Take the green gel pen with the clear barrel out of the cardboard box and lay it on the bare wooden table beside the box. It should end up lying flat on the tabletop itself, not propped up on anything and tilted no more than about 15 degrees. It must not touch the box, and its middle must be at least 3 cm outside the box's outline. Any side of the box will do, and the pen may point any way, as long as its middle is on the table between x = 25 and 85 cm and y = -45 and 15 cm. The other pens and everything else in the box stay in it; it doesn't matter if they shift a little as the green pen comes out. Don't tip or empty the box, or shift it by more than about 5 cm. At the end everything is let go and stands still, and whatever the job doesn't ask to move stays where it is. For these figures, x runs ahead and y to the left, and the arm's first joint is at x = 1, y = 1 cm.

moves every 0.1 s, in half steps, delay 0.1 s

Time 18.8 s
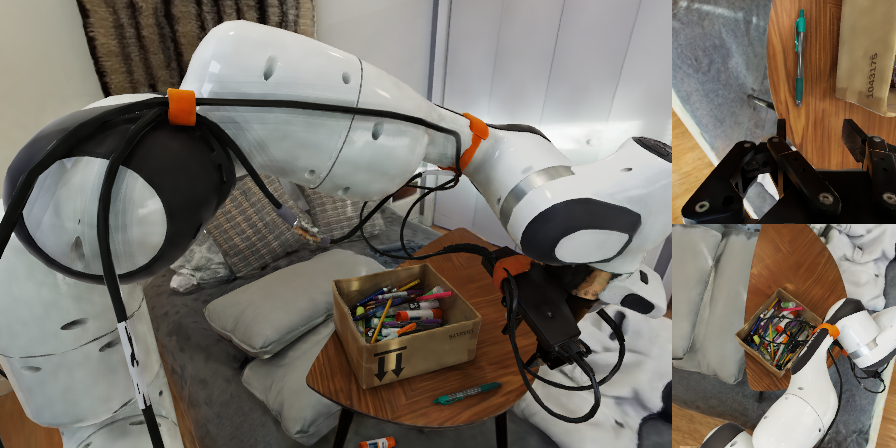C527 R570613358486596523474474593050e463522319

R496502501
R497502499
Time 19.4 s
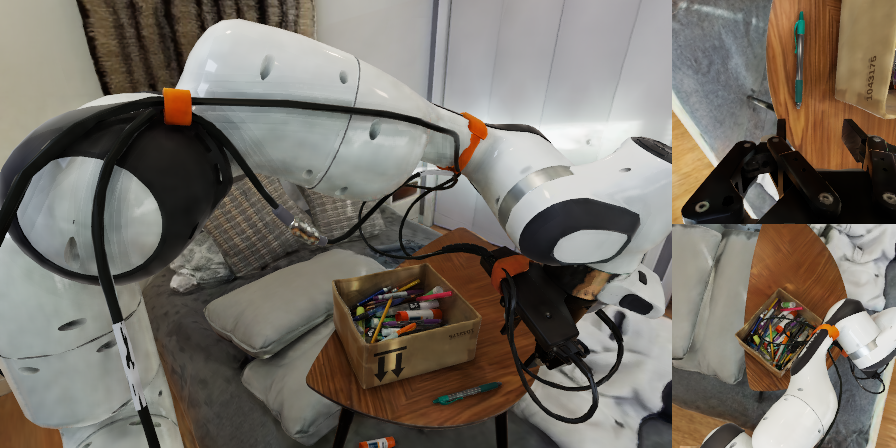C527 R569613358486596523475474593050e463522318

done
